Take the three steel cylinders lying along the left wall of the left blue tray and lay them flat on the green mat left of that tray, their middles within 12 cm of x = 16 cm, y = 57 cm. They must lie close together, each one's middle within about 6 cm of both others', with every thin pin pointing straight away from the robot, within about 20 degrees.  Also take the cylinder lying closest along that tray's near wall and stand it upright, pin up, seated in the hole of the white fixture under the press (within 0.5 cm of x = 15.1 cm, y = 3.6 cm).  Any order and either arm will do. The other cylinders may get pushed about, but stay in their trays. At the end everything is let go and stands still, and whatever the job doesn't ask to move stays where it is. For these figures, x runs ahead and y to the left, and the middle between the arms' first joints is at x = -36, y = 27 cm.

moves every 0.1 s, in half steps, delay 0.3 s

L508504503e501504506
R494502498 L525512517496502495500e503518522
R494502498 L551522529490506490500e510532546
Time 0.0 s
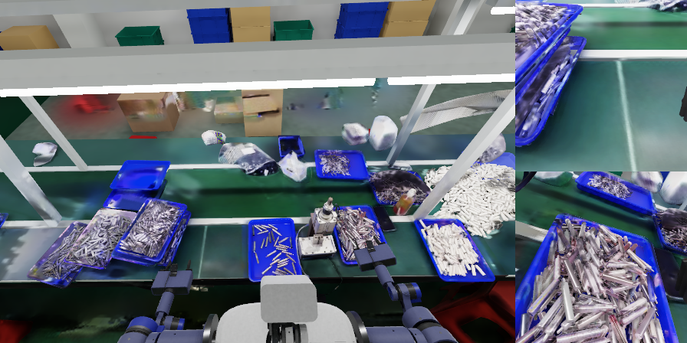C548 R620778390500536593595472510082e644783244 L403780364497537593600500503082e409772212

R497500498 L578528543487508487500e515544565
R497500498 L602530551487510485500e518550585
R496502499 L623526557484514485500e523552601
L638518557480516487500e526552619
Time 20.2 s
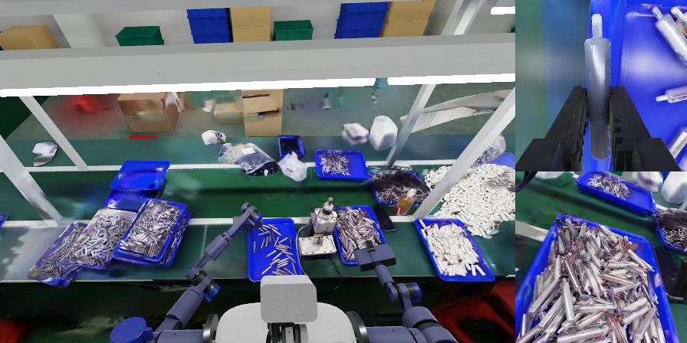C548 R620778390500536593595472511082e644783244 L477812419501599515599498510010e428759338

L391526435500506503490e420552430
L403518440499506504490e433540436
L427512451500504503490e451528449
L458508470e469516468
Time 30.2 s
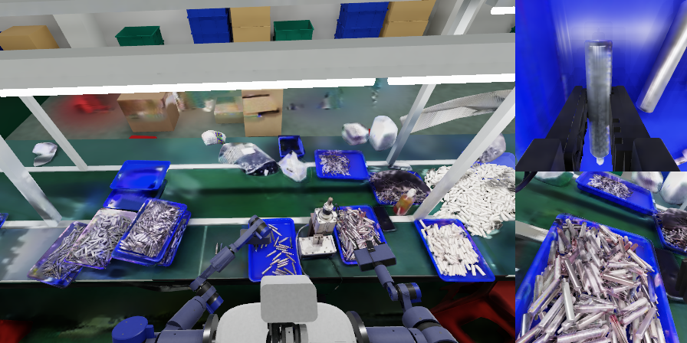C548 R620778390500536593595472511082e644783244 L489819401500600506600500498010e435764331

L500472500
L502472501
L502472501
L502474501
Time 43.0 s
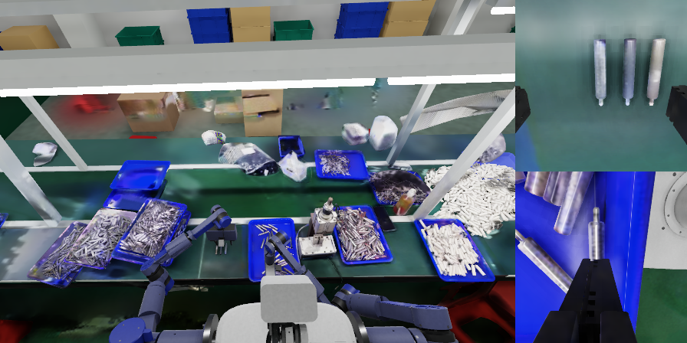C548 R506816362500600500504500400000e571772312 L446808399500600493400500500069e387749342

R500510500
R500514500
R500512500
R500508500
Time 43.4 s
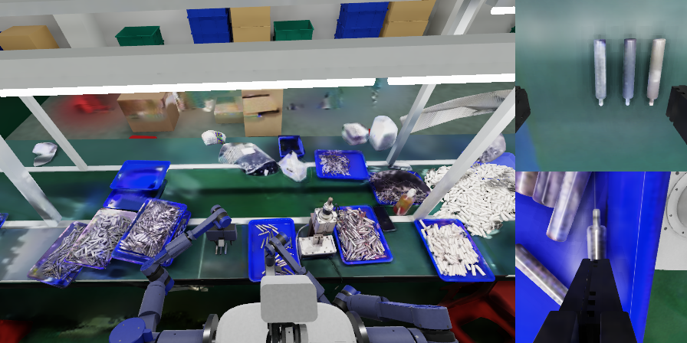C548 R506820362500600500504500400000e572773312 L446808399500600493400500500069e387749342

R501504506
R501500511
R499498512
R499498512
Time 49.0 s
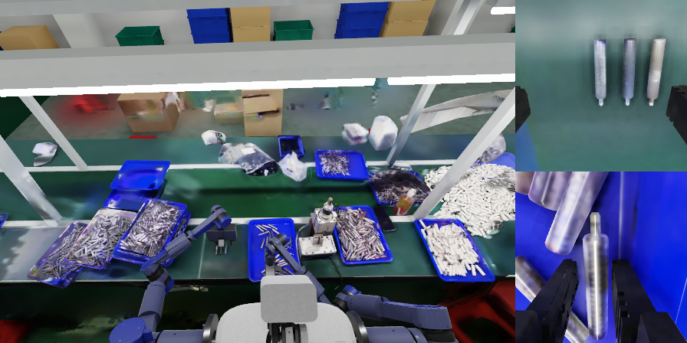C548 R506824365499600500502500400017e572773312 L446808399500600493400500500069e387749342

R500500500500500500492
R500500500500500500492
R500488500
R500476500
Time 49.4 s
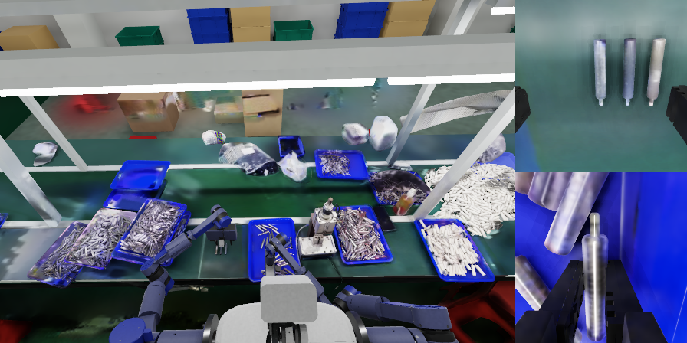C548 R506824365499600500502500400010e572773312 L446808399500600493400500500069e387749342

R500472500
R500472503
R499472502
R499474502
R499474502
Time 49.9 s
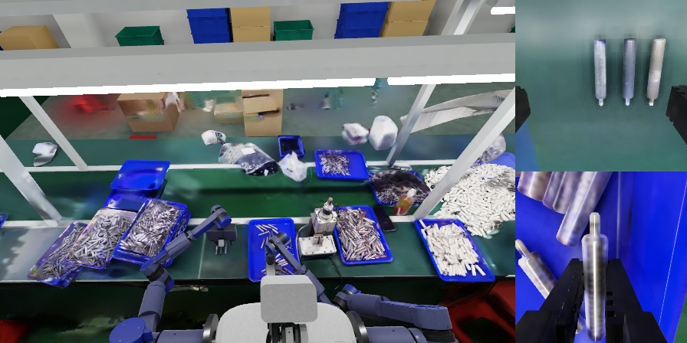C548 R507821365500600500502500400010e572772313 L446808399500600493400500500069e387749342

R499472502
R499472502
R500472500
R500472500
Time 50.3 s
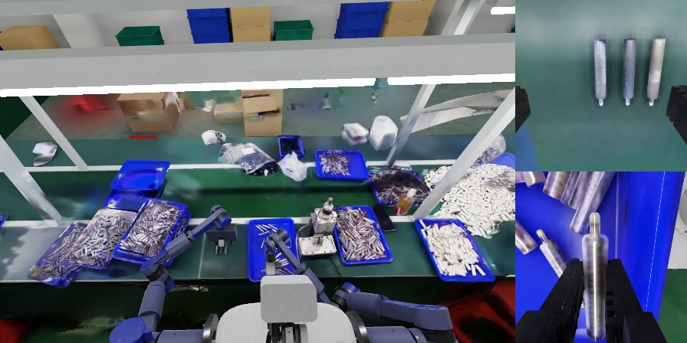C548 R506815366500600500502500400010e571771314 L446808399500600493400500500069e387749342

R499474502
R499484502
R500496500
hold
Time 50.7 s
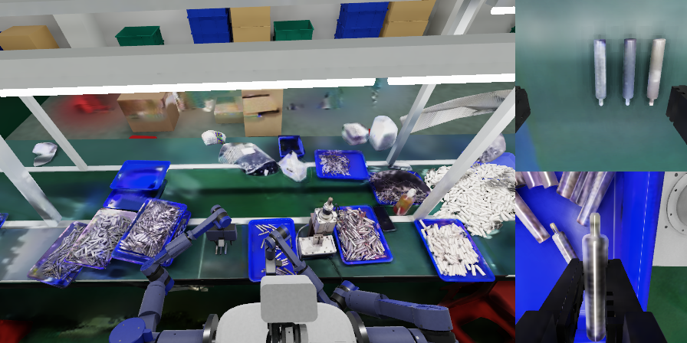C548 R506809366500600500502500400010e569769316 L446808399500600493400500500069e387749342

hold
R513502510508498496492e509504502
R550504534528494486492e537518501
R590500557551488474492e573534501
R609486562569482467492e601542500
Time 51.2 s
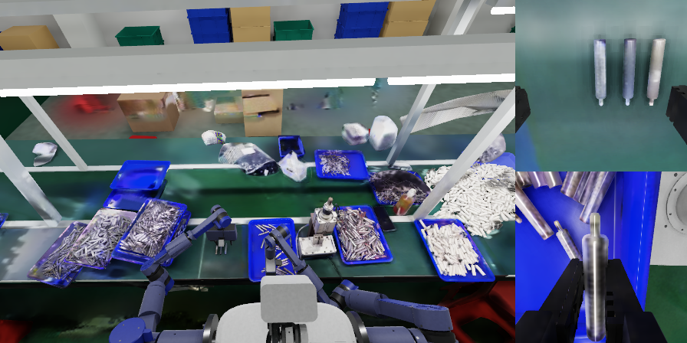C548 R507808366500600501502501400010e571770316 L446808399500600493400500500069e387749342

R613468547574476466492e622542496
R596450519569470470492e625534493
R575442495560468475491e617524492
R555452482543474483491e597514492
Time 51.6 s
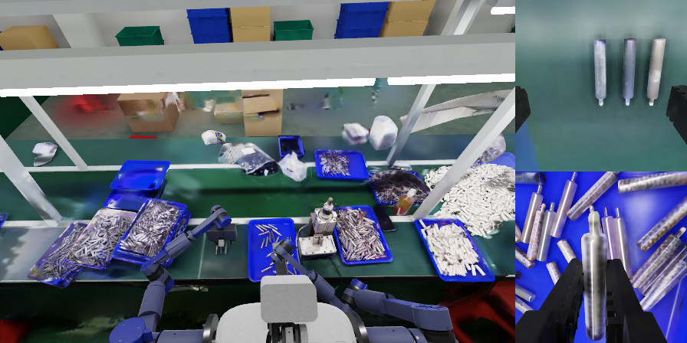C548 R525805377517589542517540410010e586776316 L446808399500600493400500500069e387749342

R532472482525482491492e561506494
R511490493510494497491e522502497
hold
hold
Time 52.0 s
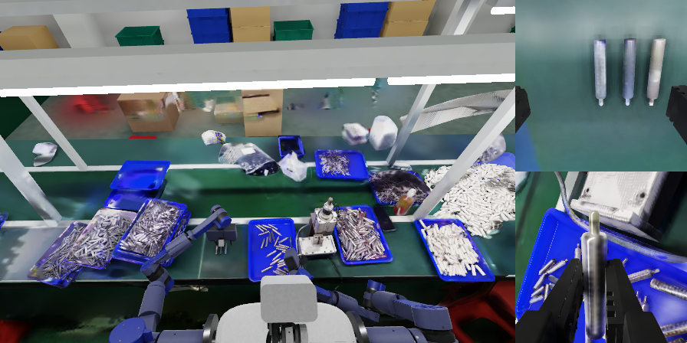C548 R540794377516563576541566437010e607781315 L446808399500600493400500500069e387749342

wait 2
R516496512509496492491e521496509
R554484545532484469491e572482528
R596466572554470443491e630462545
R615452574565462426491e662438550
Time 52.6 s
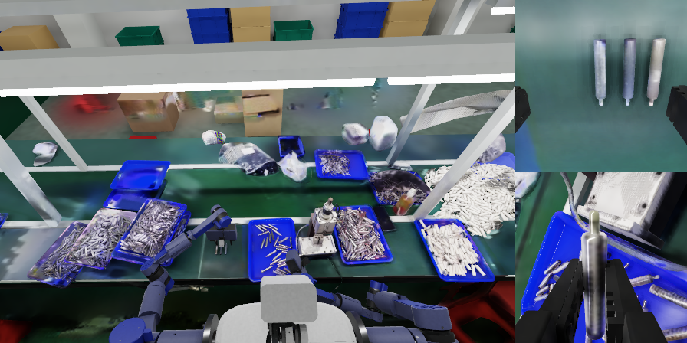C548 R541793376516559579544568441010e613780315 L446808399500600493400500500069e387749342

R609446555563460419491e662420542
R591458530548468428491e637420526
R554474512530480455491e584444512
R524492506511492483491e535476504
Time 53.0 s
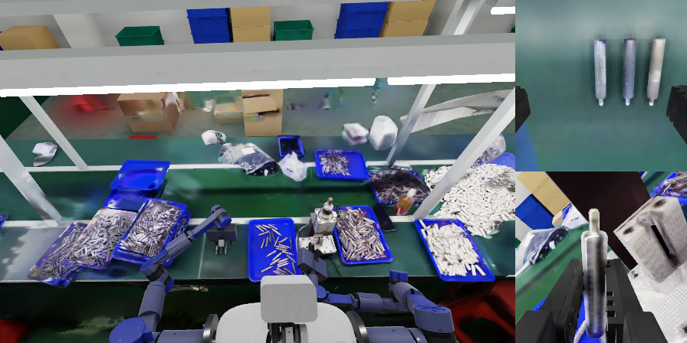C548 R560785389511516598582555482010e637772323 L446808399500600493400500500069e387749342

R504498501
hold
hold
hold
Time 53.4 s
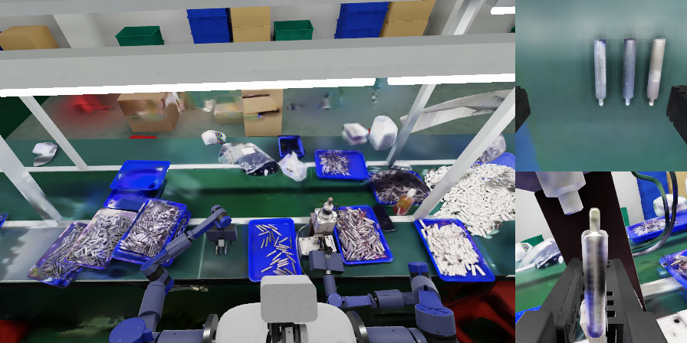C548 R570780392500496600595531502010e654761326 L446808399500600493400500500069e387749342

R501504511496500499491
R501506521493500499491
R503502522492500501491
R503502515
R502502514
R501500516
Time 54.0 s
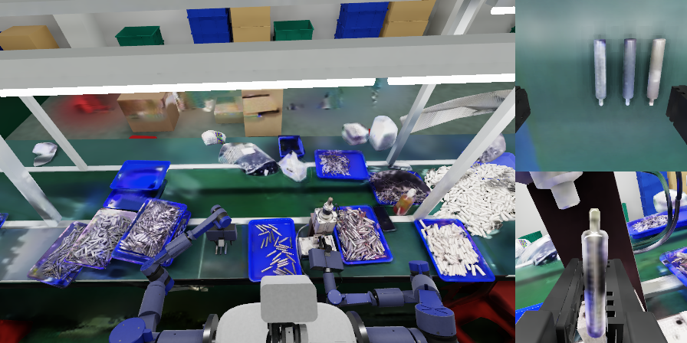C548 R570781396499501600595531500010e654760327 L446808399500600493400500500069e387749342

R501500516
R500500510
R501500506
R502502507
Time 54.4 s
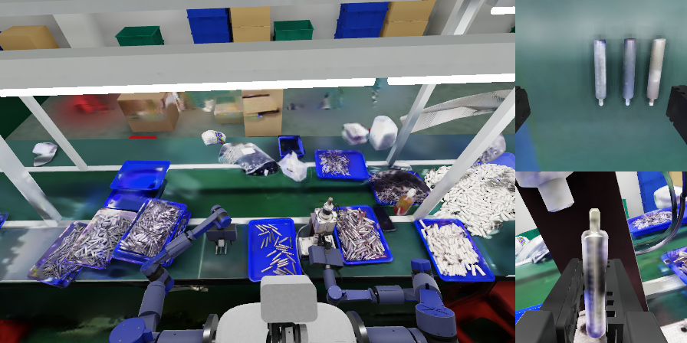C548 R570781398499501600595531500010e655759328 L446808399500600493400500500069e387749342

R502506504
R502510501
R500506500
R500504500
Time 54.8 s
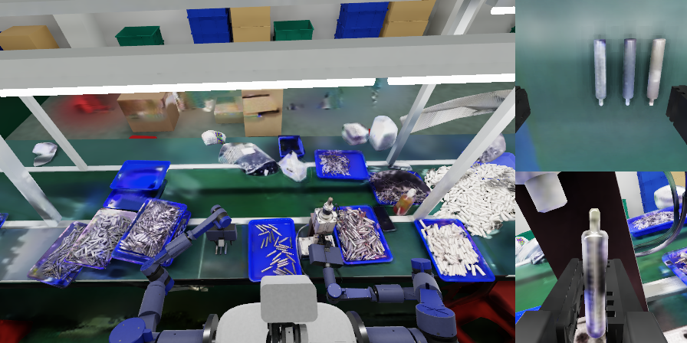C548 R570781400499501600595532500010e655759329 L446808399500600493400500500069e387749342

R500508500
R500506500
R503504500
R506506499
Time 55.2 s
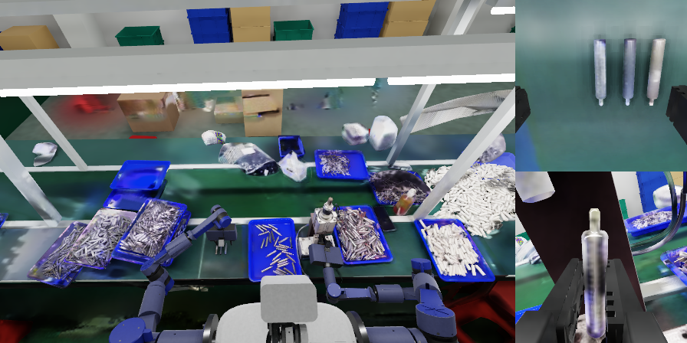C548 R571782400500501600595531500010e655759328 L446808399500600493400500500069e387749342

R506504499
R503504500499500494491
R503502500500500487491
R498502499499500479491
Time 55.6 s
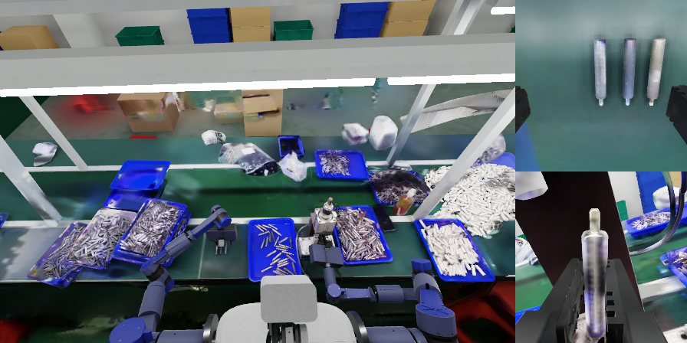C548 R571783400499500600595532500010e655759328 L446808399500600493400500500069e387749342

R493500499501500473491
R496500499500500480491
R496502499498500486491
R494502501499500484491
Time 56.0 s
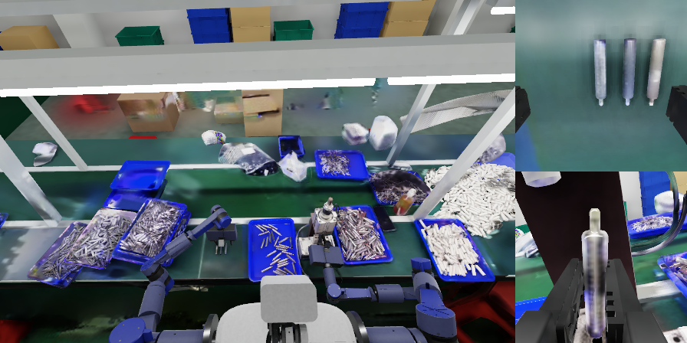C548 R570783400499501600598520501010e655758329 L446808399500600493400500500069e387749342

R493502499501500483491
R493500499501500483491
R496500499500500490491
hold
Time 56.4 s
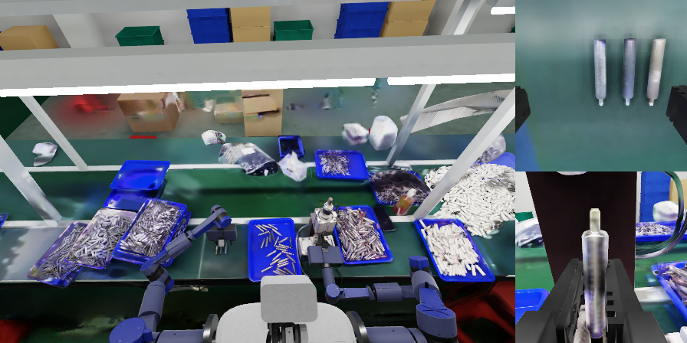C548 R569784400499501600600507501010e653758331 L446808399500600493400500500069e387749342

hold
hold
hold
R500504503
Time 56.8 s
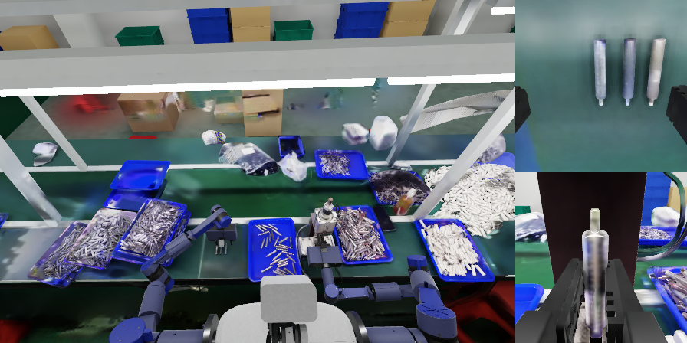C548 R569784400499501600600501501010e653758331 L446808399500600493400500500069e387749342

R499508504
R499508502
R500508500
R500504500500500500514
R500500500500500500513
R500500500499500502507
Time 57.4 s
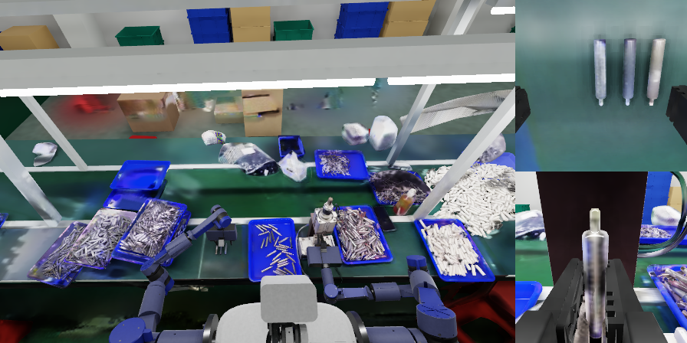C548 R569785400499501600600500501010e652758331 L446808399500600493400500500069e387749342

hold
hold
hold
R500500490
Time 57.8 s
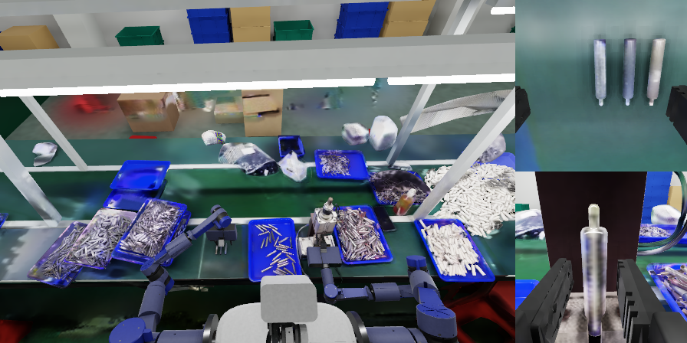C548 R569786400499501600600500501022e652758331 L446808399500600493400500500069e387749342

R500500480
R500500480
R499500489
R498494486
R500486480
